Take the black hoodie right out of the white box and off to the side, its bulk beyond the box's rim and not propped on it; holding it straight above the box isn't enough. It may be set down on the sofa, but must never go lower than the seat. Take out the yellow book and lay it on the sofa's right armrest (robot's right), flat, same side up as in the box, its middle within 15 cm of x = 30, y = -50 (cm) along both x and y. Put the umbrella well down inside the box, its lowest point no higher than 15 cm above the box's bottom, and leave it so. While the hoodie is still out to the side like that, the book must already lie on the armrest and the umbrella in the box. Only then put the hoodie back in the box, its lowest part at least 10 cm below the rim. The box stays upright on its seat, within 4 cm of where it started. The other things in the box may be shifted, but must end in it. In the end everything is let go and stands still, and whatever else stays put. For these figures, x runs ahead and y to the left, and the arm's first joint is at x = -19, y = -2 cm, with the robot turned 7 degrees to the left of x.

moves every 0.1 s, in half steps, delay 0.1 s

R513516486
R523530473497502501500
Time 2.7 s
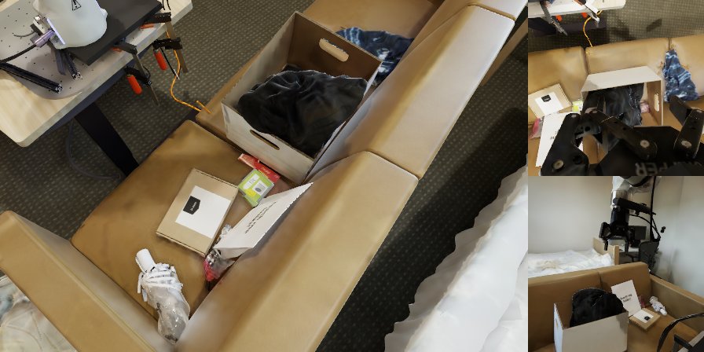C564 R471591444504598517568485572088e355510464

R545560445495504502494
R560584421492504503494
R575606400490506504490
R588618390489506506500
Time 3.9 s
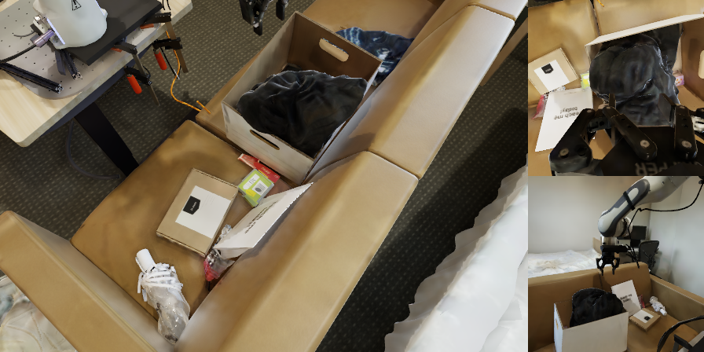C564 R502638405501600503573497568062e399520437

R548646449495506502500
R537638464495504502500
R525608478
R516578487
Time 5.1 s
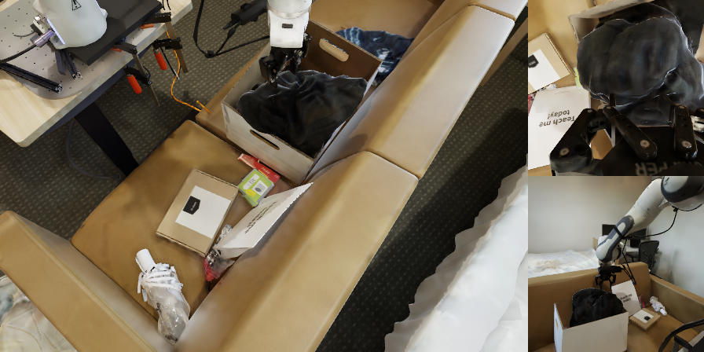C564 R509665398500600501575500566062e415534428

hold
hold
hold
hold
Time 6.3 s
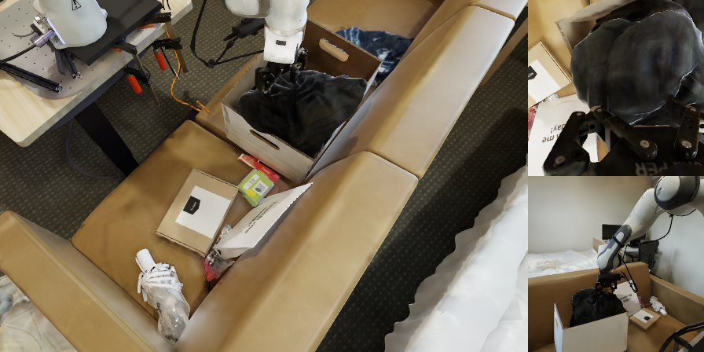C564 R507679399499600499581501559080e420539427

R509532495
R508520497
R510512498
R507508499
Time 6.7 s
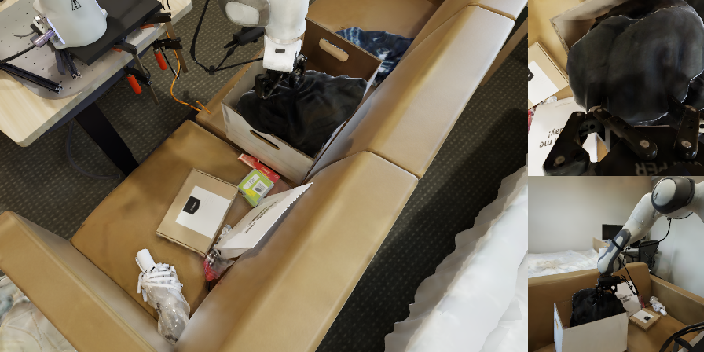C564 R507682398499600499581501559080e421541426

R507508499
R504508500
R504508500
R504508502
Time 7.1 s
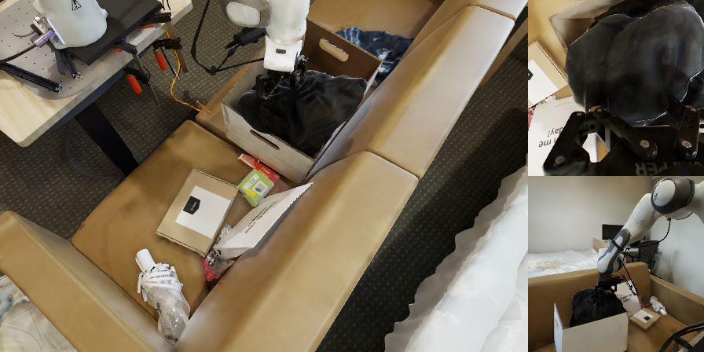C564 R508682398499600499581501559080e422542426

R502504501
hold
hold
hold
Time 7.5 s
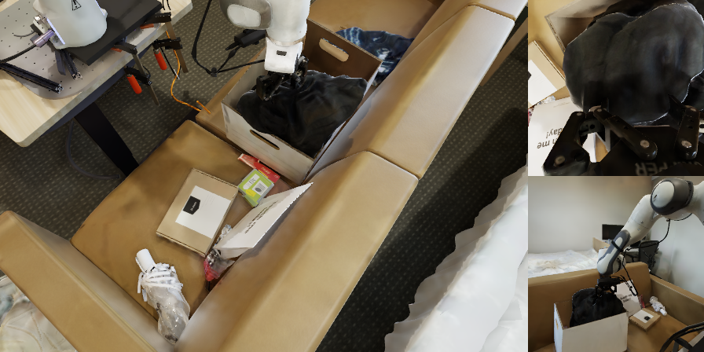C564 R508683398500600499581501559080e422542426

R500498500500500500460
R498498499500500500460
R498498499500500500460
R498500499500500500460
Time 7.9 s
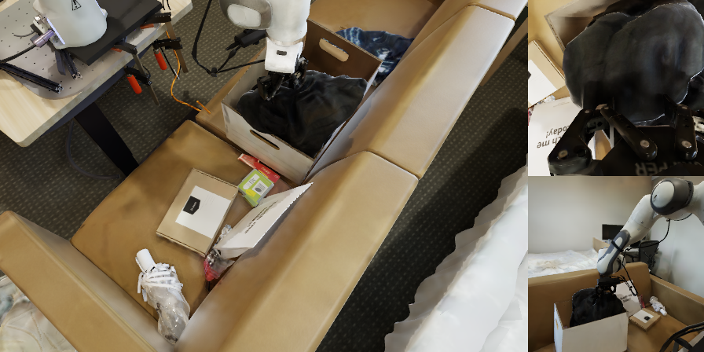C564 R508683398500600499581501559057e422542426

R498500499500500500460
R497500501502500501460
R498502499503500499461
R498502499503500499465
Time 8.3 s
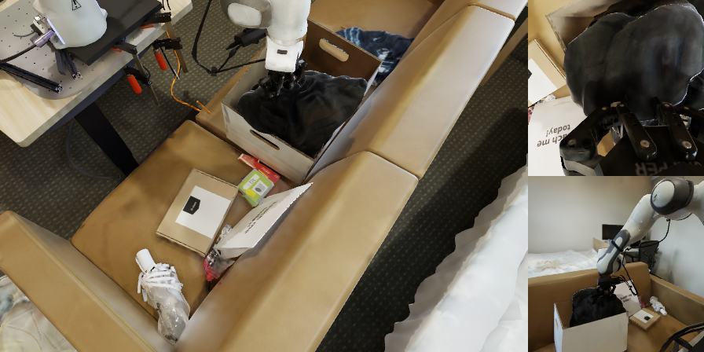C564 R508682398499600499580501560033e422542426

R499502502503502499467
R499502502503502499468
R499502502503502499468
R499504502503502499468
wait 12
R503482499
R503462497
R505434493
R507406488
R509360480
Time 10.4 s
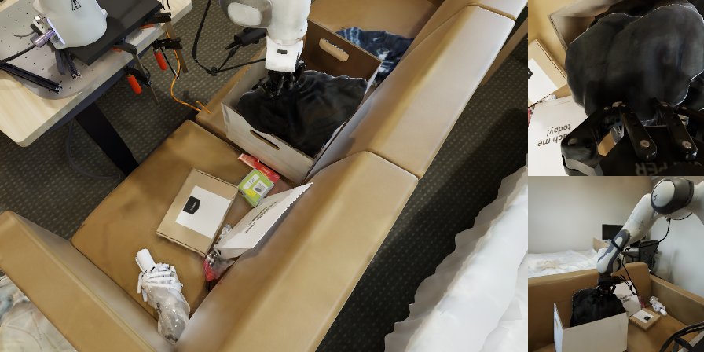C564 R508681398499600499580502560031e421540427

R508322471
R507294468
R505284467
R502284470506498496490
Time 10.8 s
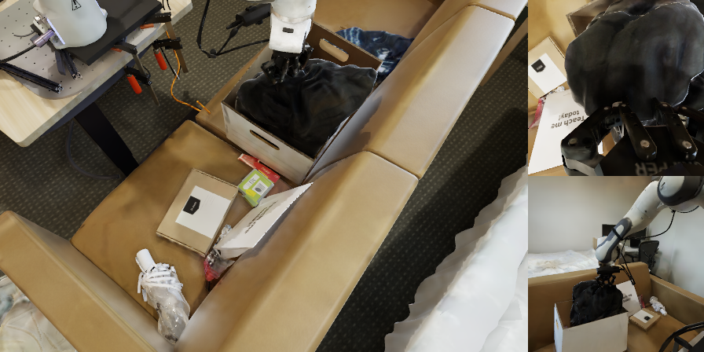C564 R510659393498600497581503558031e415534429

R500292474506496496490
R494302478506494496490
R491312481508490497490
R472336479506480496490
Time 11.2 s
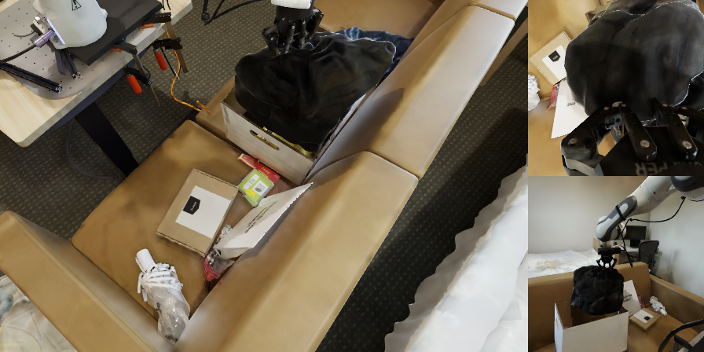C564 R510633387499600496581503558031e407526432

R455356479506470496490
R421392477502450496490
R390418477500434496490
R356450480498418495490
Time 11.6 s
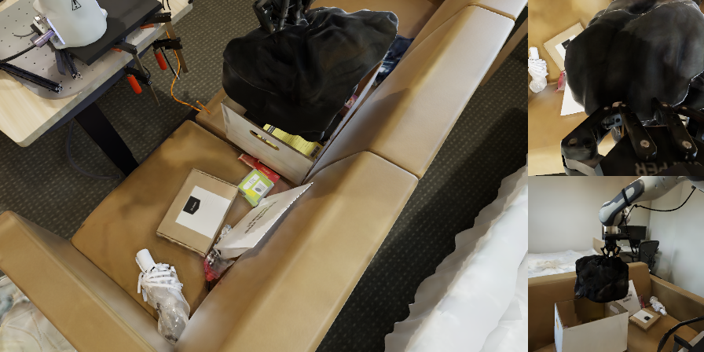C564 R503617380500600494570504572031e398520434

R331470482496408494490
R317482485493402491490
R312486487492398488490
R312486487490398487490
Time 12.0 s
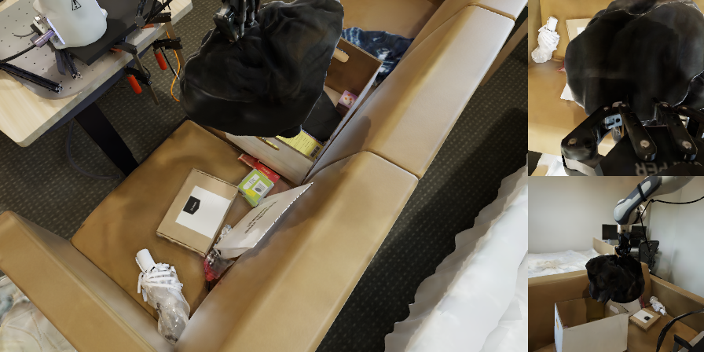C564 R481616373503600492530507595031e383513440

R313484485490398487490
R315482484488398486490
R317486485488396486490
R325494488488398486490
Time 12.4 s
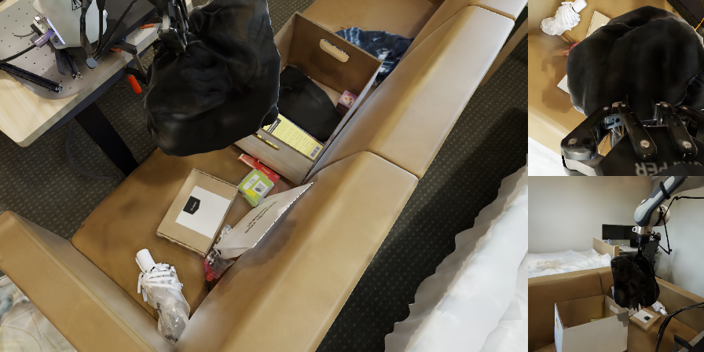C564 R454617366510599491482511598032e367509449

R332498491488398486490
R356516497488410486490
R382528497489422485490
R420548505491440485490
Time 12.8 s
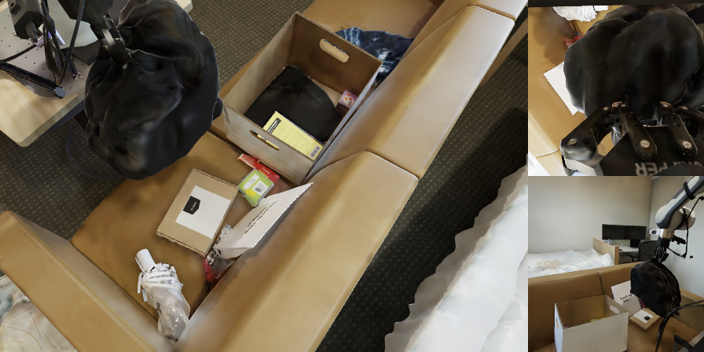C564 R429622362515599494442514580032e356509453

R450562509493452486490
R480584516495466487490
R497602516494476489490
R508622517495484491490
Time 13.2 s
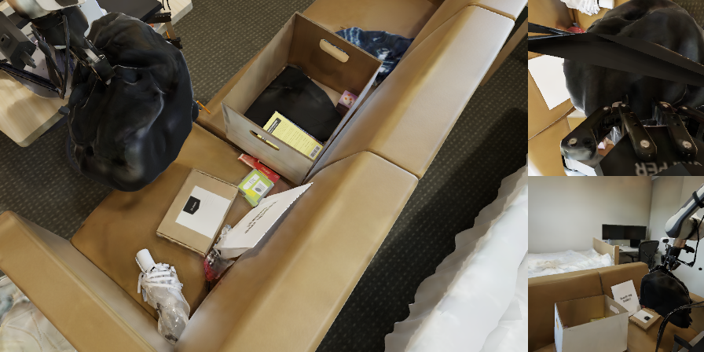C564 R421636364520598495428518567032e356509450

R512634514496490494490
R512634507497494497490
R510628502496496498490
R508600492494496499490
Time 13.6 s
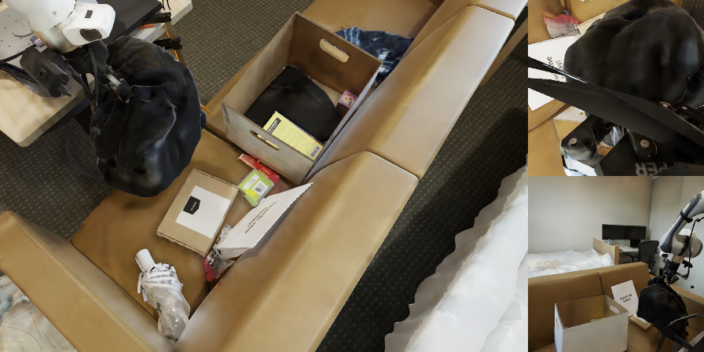C564 R422654369522597497427519566031e366510441

R507574483494496499490
R511538474492496499490
R516510472493496497490
R519490476493496495490
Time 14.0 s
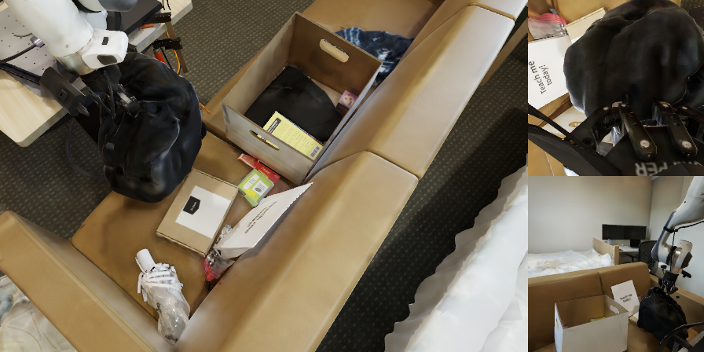C564 R420668370519598497426517566031e383514435

R521480481495496491490
R522478485495496491490
R518480488495496491490
R515482491497498492490
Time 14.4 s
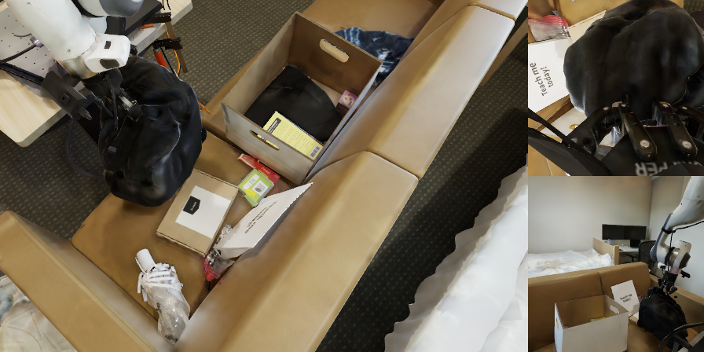C564 R421668368520598495426518565031e385514434

R510484496498498495490
R505488498
R500492500
R497496503
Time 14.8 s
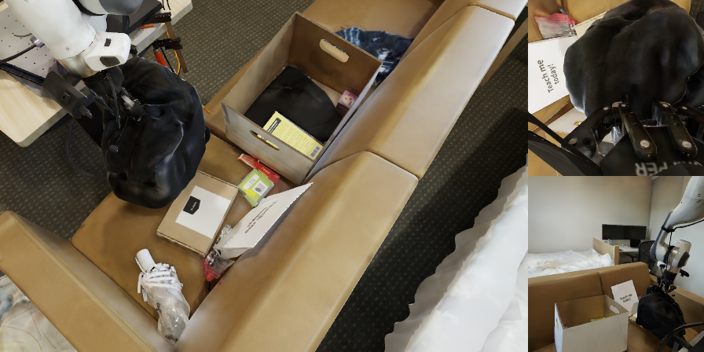C564 R423666367522597494426521564031e384514434

R496500505
R495502507
R497502507
R497502507
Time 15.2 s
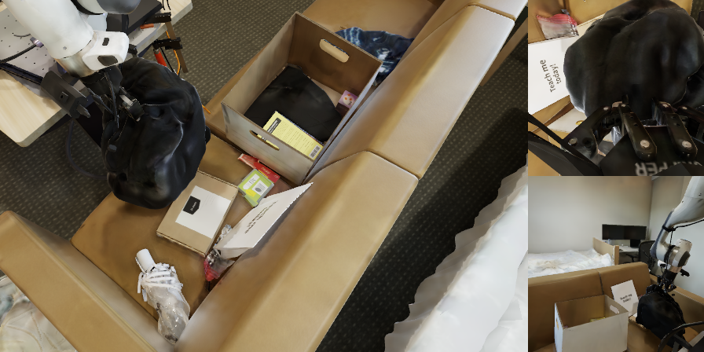C564 R423666367523597494426521564031e383514434

R498502506
hold
hold
hold
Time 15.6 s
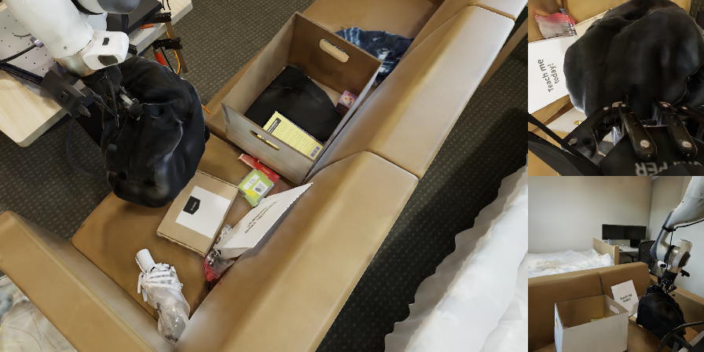C564 R423666367523597495426521564031e384514434

hold
R502520501499502502490
R504542502499506506490
R504558502501508509490
R502572496500508511490
R499566487498506510490
R500558480499504508490
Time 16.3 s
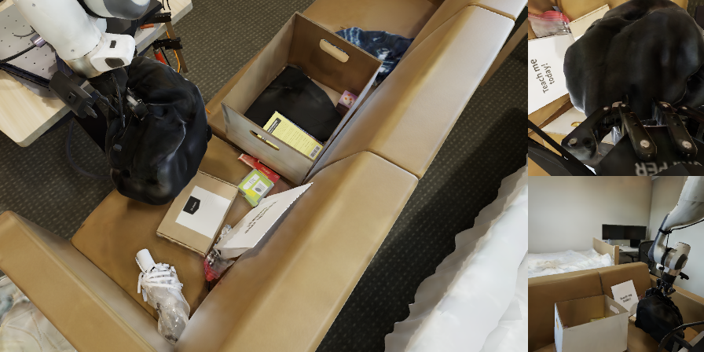C564 R423672371521598495427518566031e388516433

R499546478497502507490e544532458
R499538478e531526459
R500530480
R500524485
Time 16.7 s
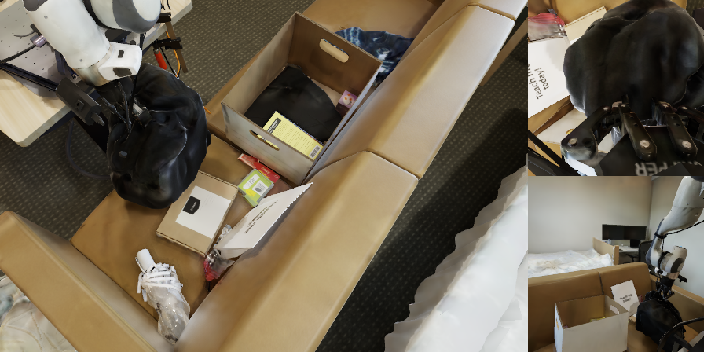C564 R423676369518598495427517566031e392519429

R501520487
R502518490
R501518492
R501518494
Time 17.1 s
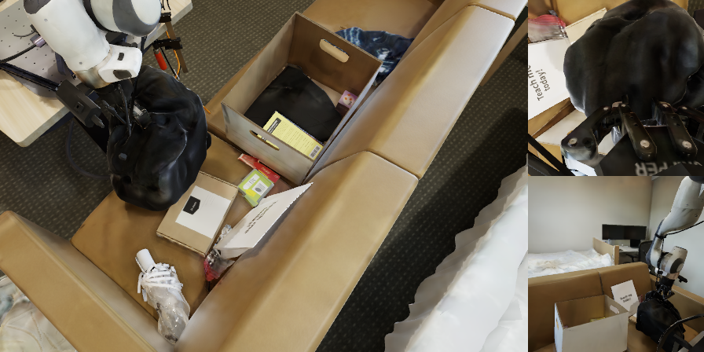C564 R423677369519598494427518566031e393519428

R498514495
R498508495
R497504497
R497504497
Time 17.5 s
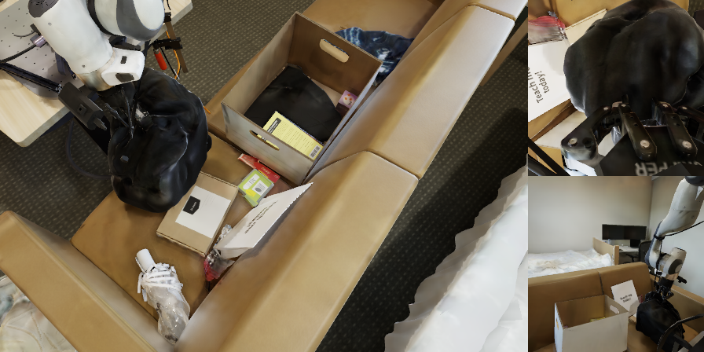C564 R423678368518598494427517566031e394520427

R496504498
R498504499
R498504499
R498504499
R498504499
R497504501500500500533
R497504501500500500533
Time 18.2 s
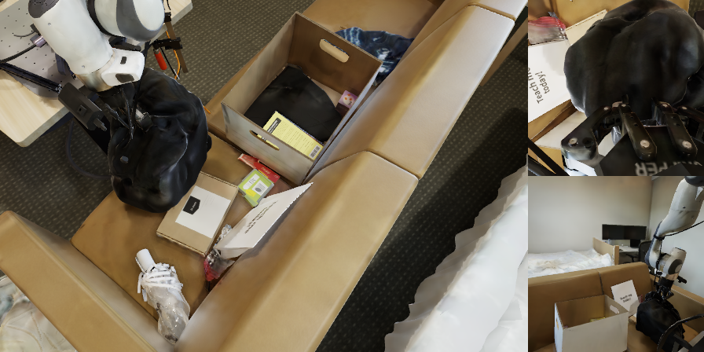C564 R423678368518598494427518566031e395521427

R497504501502500501533
R499502502502500501525
R502498501500500500516
R504494500501500498506
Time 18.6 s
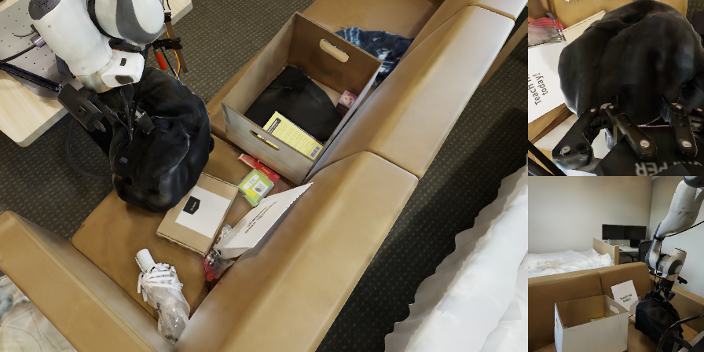C564 R422679368517598494427517567064e395521426

R504494500
R501496503
R499498508
R496498509
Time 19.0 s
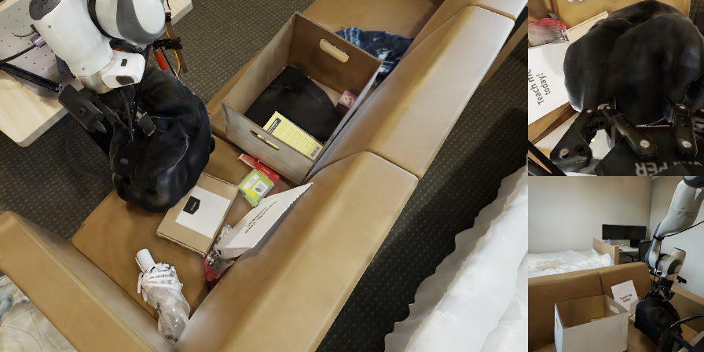C564 R423679367518598493428518567063e395521426

R498498510
R498498510
R498498510
R493474510
R488450512
R486412513
R488384519501504498500
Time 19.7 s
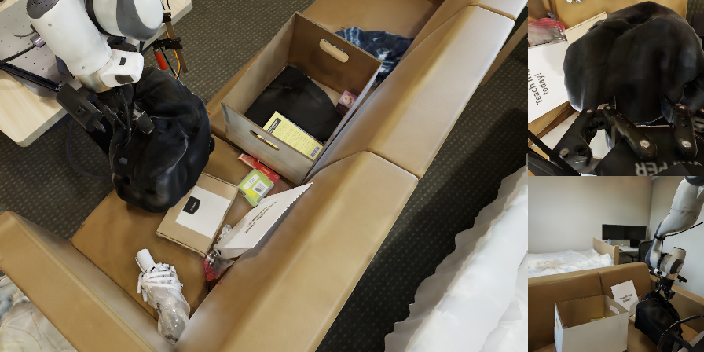C564 R422675366516599494426516566063e390518429

R510378533500512496500
R532384546501518494500e353450579
R581408565500532496504
R619432573497544497505
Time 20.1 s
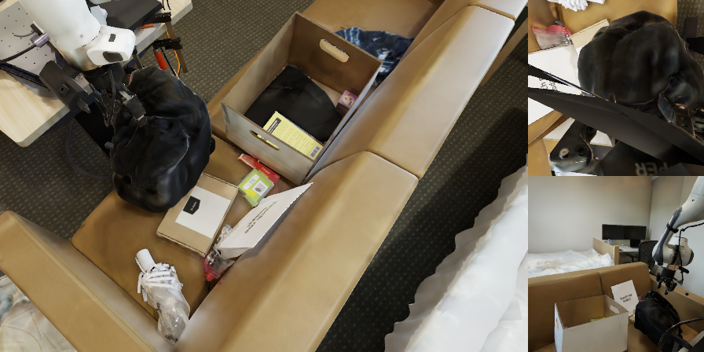C564 R424660369514599493430515570064e377512437

R654456577496554500507
R678472578496562505500
R694482576497566507506e576514500
R709484570497572507500e597520491
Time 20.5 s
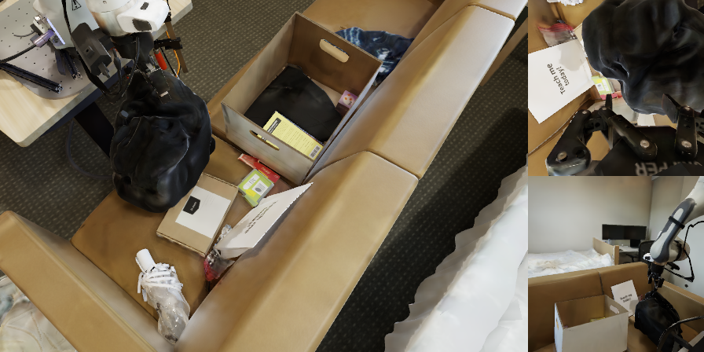C564 R442654380512599488447516583071e374511442

R722488566496574509505e619530486
R730494568496576509500e638540483
R732498568495574511505e650550484
R726504566495570511500
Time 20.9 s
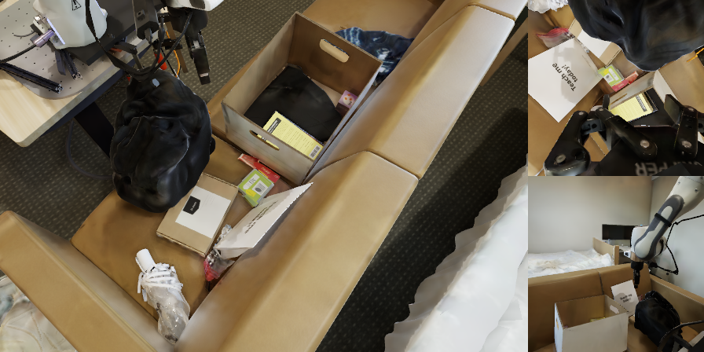C564 R469649391503599484478516596077e385513443

R714514559495564511506
R704520552495562511500
R685538546496558509507
R674556546496556509500
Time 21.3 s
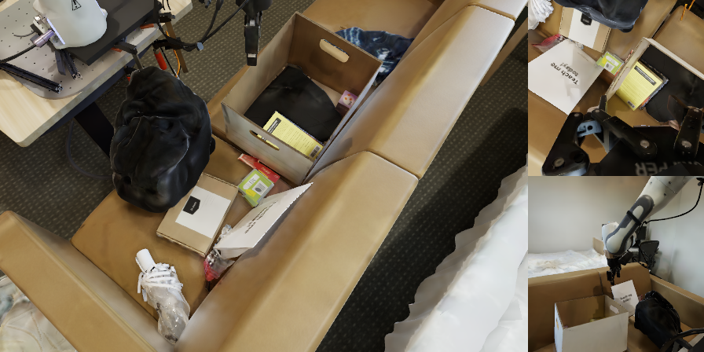C564 R496646400494598481509519598084e403521442

R647582543499548508500
R625602543501544507500
R598624535501536507500
R577638528502532505500
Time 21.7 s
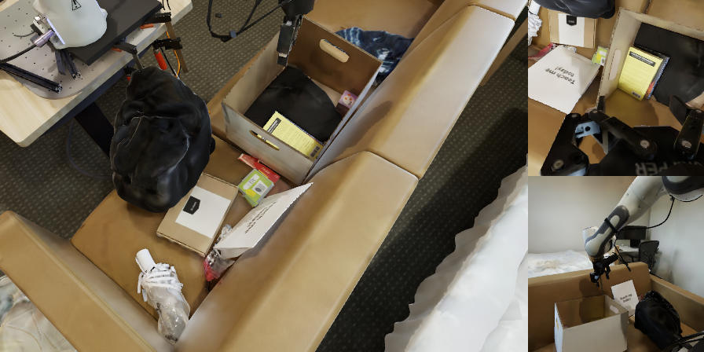C564 R512655404487597481530522593087e419533441

R554656521502528505500
R537670516502524505500
R528680512500522504500
R524688510499520502500
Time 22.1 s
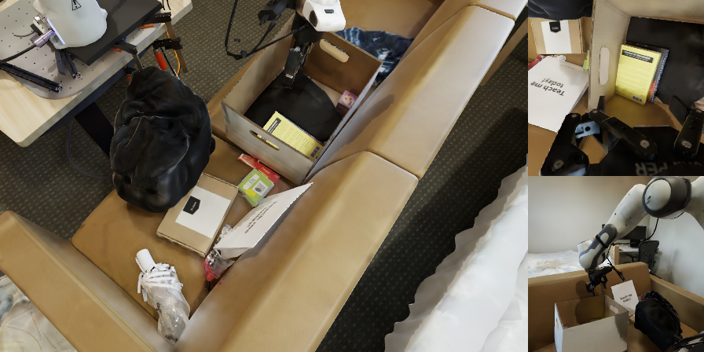C564 R515675404481597484541523589087e430547440

R522684509500518500500
R521676511501516498500
R523644512499512497500
R523616512499510497500
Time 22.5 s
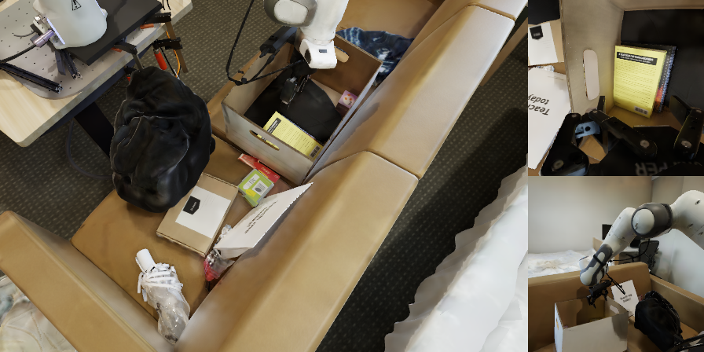C564 R515698403479597485547524585087e437561438

R522576514499506497500
R522548516
R521530518
R517524520
